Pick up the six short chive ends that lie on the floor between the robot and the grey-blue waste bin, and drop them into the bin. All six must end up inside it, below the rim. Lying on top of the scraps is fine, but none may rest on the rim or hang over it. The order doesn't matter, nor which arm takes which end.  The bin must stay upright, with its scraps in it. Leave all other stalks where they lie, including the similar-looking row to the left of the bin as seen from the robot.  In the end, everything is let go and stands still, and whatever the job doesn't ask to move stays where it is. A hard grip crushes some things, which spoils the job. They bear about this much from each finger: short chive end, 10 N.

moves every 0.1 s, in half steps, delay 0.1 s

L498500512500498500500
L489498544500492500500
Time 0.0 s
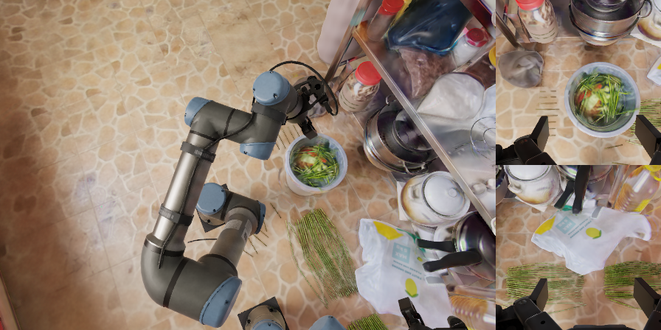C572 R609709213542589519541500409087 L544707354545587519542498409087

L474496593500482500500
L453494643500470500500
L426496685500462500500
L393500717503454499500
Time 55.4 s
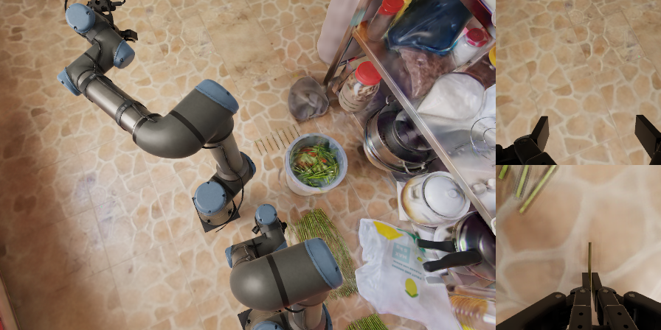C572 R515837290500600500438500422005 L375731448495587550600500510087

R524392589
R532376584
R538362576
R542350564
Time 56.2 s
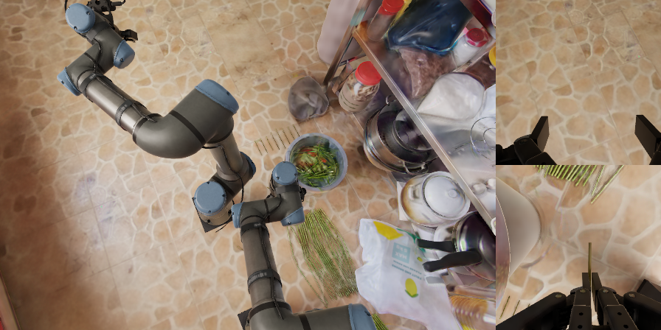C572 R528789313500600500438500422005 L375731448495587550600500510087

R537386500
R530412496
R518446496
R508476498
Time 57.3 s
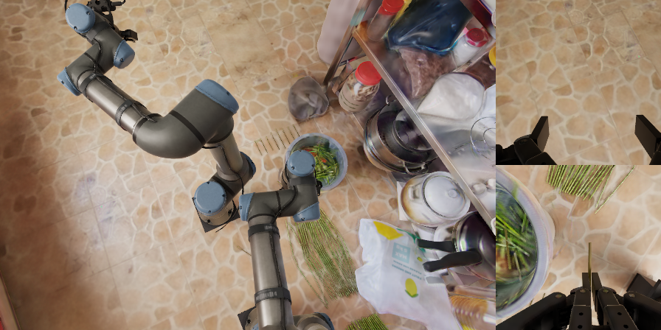C572 R535768313500600500438500422005 L375731448495587550600500510087

R592544598
R628568620
R634576610
R603560575
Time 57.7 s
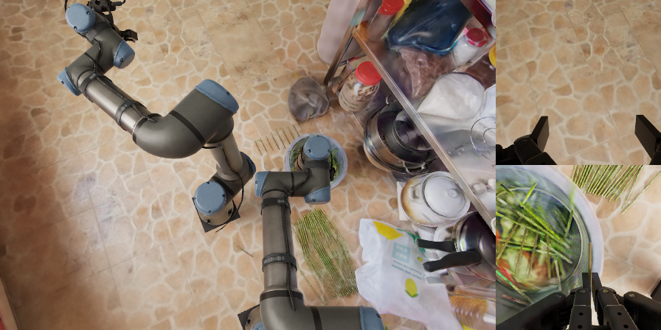C572 R555778332500600500438500422005 L375731448495587550600500510087

R552532533
R514510508
hold
hold
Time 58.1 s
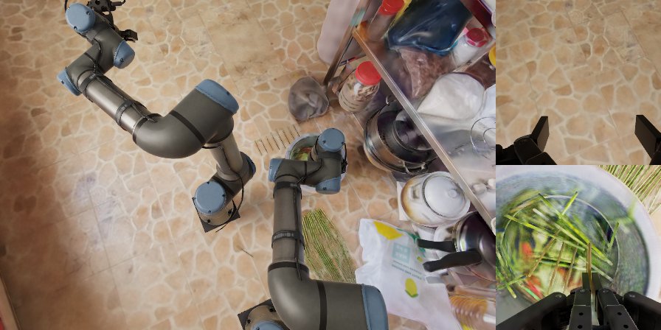C572 R562782336500600500438500422005 L375731448495587550600500510087

hold
R498500499500498500514
R498496499500498500511
R500496500500500500511
R500496500
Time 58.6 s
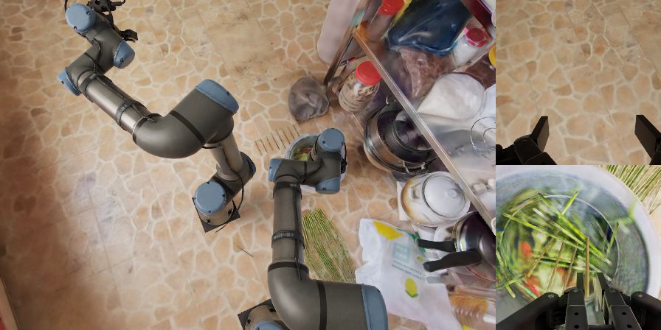C572 R561782336500600500438500421016 L375731448495587550600500510087

R501496503
hold
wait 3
R495490479
R487472429500498500500
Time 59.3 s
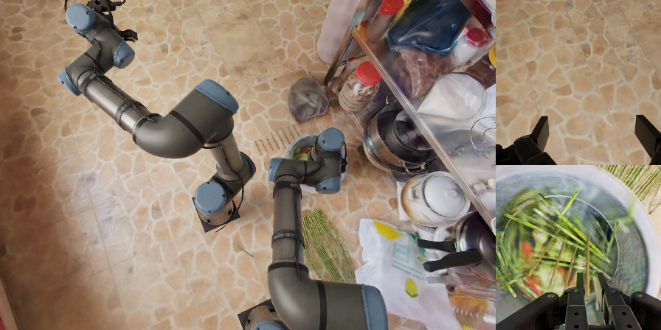C572 R561781336500600500438500422016 L375731448495587550600500510087

R475454359500496500500
R469452307500494500500
R468466288
R472486309500496500500
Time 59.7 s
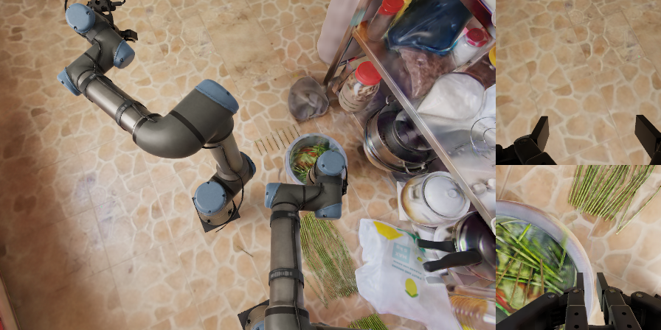C572 R557774311500600500439500420016 L375731448495587550600500510087

R481498369
R491502438
R497502485
hold
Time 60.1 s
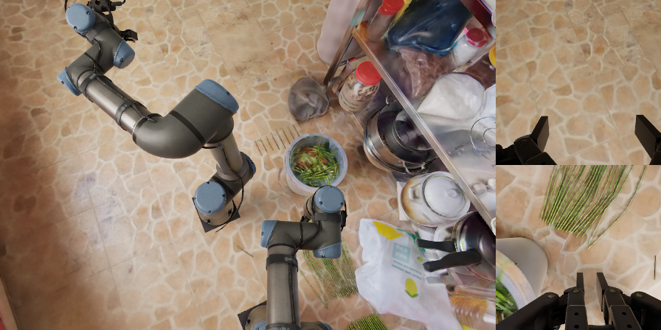C572 R554773290500600500440501420016 L375731448495587550600500510087

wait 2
R496508503
R484524509
R464548519500498500500
R444574524
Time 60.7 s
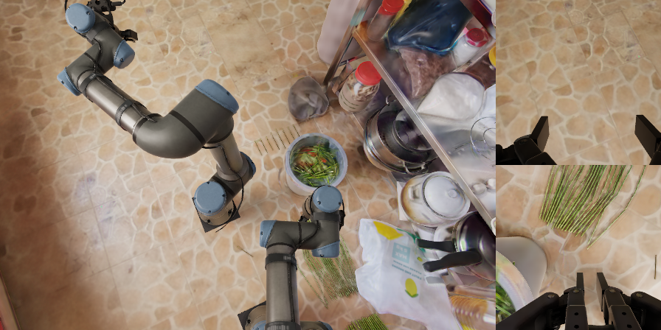C572 R552776290500600500441500420016 L375731448495587550600500510087

R425598525
R409616521500498500500
R396628511
R387634495500496500500
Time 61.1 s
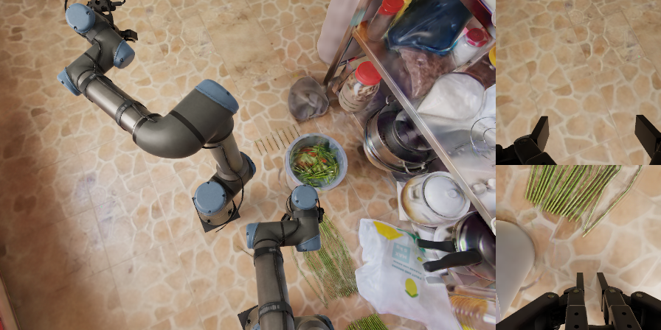C572 R536796295500600500442500419016 L375731448495587550600500510087

R383638477
R385636460500496500500
R392630443
R401618427500496500500
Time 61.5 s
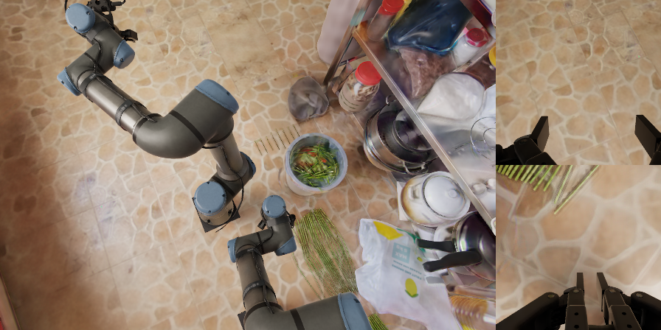C572 R517818290500600500443500418016 L375731448495587550600500510087

R414604416
R428588410500496500500
R443572409
R457556412
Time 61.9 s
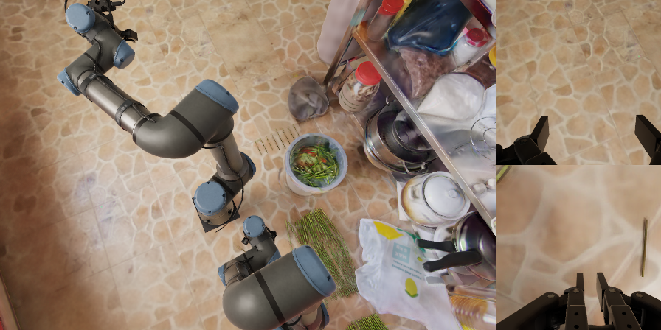C572 R502837275500600500445500417016 L375731448495587550600500510087

R469542419500498500500
R478530431
R485520444
R491512458
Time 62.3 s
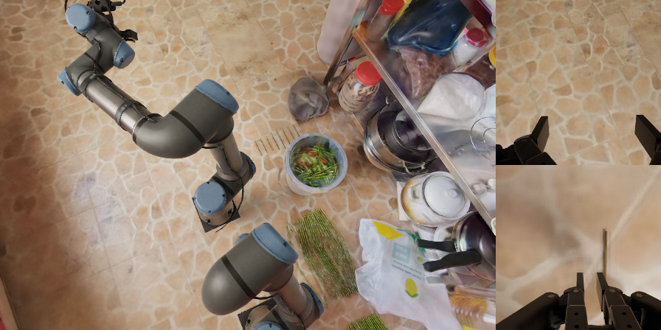C572 R496844261500600500446500416016 L375731448495587550600500510087

R497506476
R499504490
hold
hold
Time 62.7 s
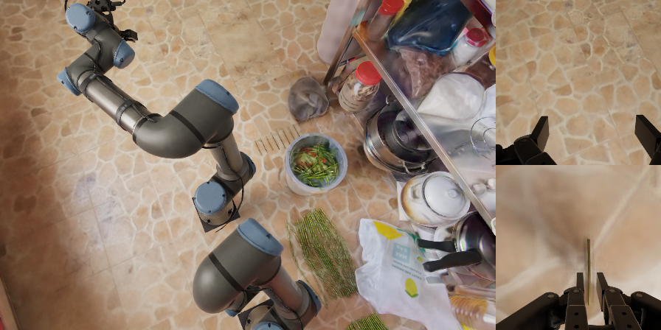C572 R496845256500600500446500416016 L375731448495587550600500510087

hold
hold
R500508500500498500500
R500516500
R500514500
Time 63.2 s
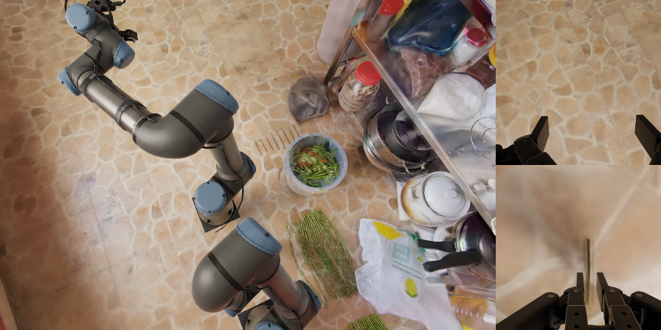C572 R496846256500600500446500416016 L375731448495587550600500510087

R499512502
R499510502
R499512502
R500510500
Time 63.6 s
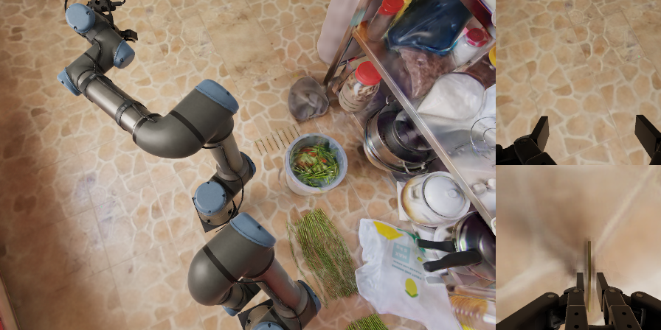C572 R496849256500600500447500415016 L375731448495587550600500510087

R500508500
R500506500
R499502502500500500489
R499500502500500500489
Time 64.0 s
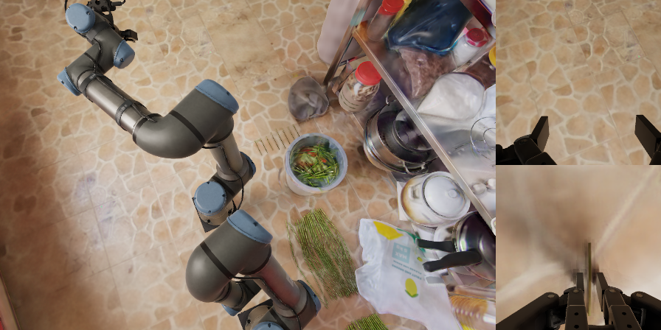C572 R496850256500600500447500415016 L375731448495587550600500510087

R499500502500500500489
hold
hold
hold
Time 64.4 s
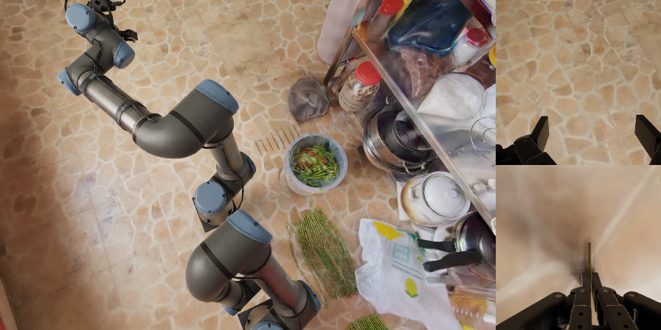C572 R496850256500600500447500415005 L375731448495587550600500510087

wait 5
R500488500
R500476500
R500466500
R501466498
R501480498
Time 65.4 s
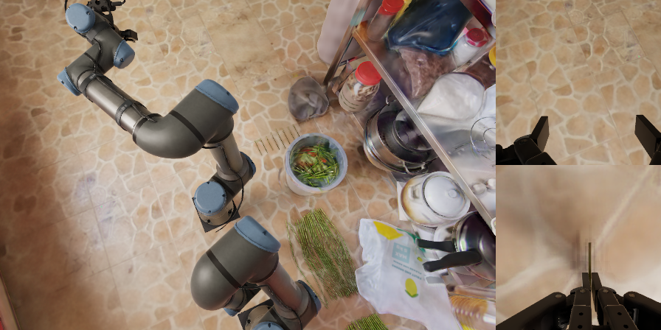C572 R495846257500600500447500415005 L375731448495587550600500510087

R501492498
hold
hold
hold
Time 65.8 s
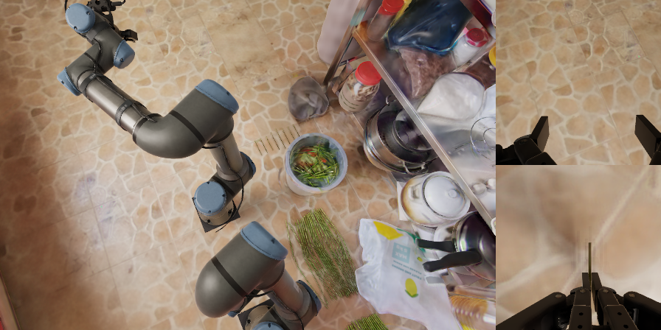C572 R496844256500600500447500415005 L375731448495587550600500510087

R501498503
R503496515
R506492535
R510484556
R519474574
R532460588
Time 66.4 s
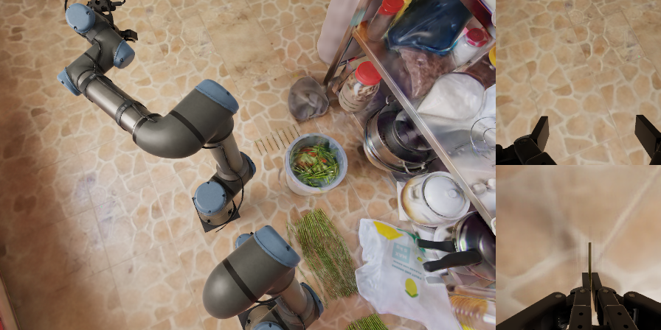C572 R497842263500600500447500415005 L375731448495587550600500510087

R545444600
R561424604
R580406603
R598388595
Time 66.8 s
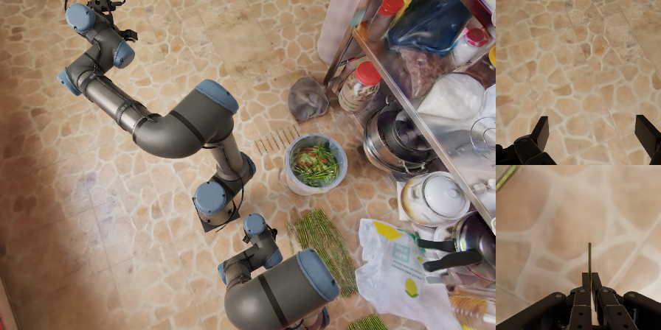C572 R506831281500600500447500415005 L375731448495587550600500510087

R614374583
R624362565
R631356544
R629356523
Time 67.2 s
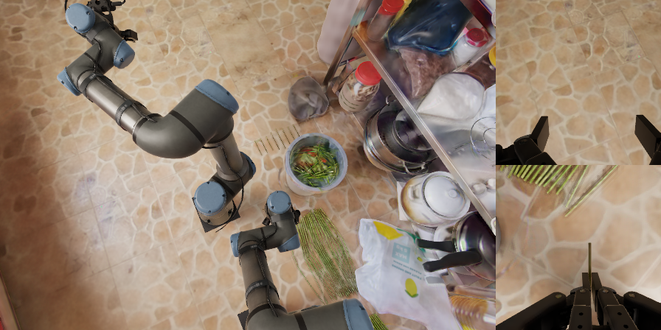C572 R527809295500600500447500415005 L375731448495587550600500510087

R622362505
R608374491
R590392481
R566418479
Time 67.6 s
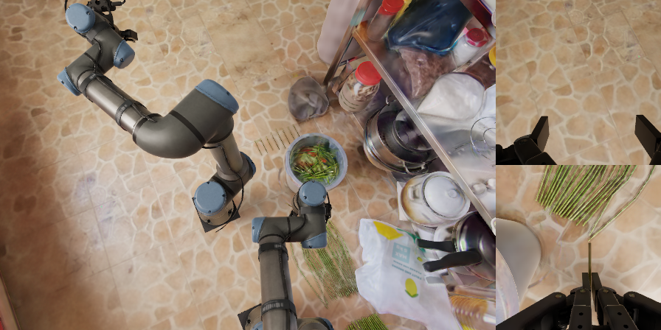C572 R548785295500600500447500415005 L375731448495587550600500510087

R542448486
R517478493
R504494500
R500498500
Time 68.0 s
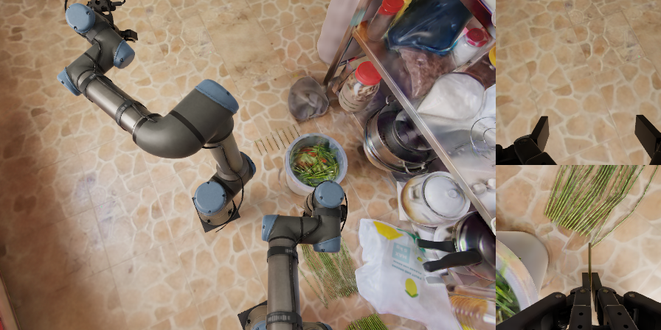C572 R555776293500600500447500415005 L375731448495587550600500510087

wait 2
R501498510
R507492538
R516490579
R524488618
R530494644
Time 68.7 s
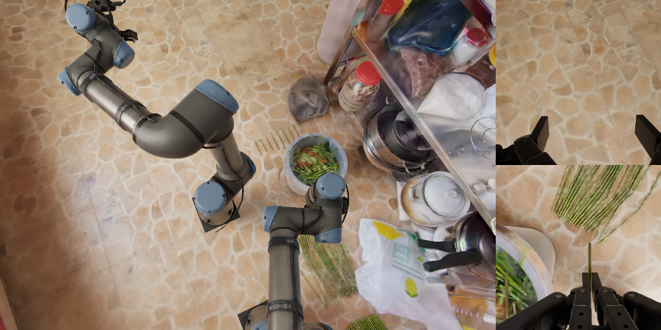C572 R557774305500600500447500415005 L375731448495587550600500510087

R538502660
R542516664
R544526661
R543534647
